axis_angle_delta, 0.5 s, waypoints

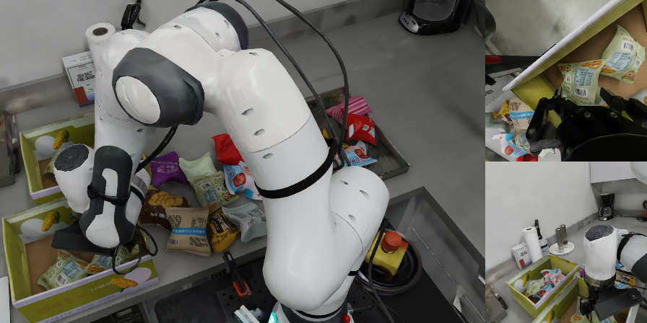R 376 328 73, -1 -1 -100, 57 82 -1, 88. Camera -301 267 1103, 59 -25 -76, -40 -92 -1

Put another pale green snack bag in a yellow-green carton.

position: 0.2 0.5 0.1; rotation: 0.23 -0.46 -0.86 2.0
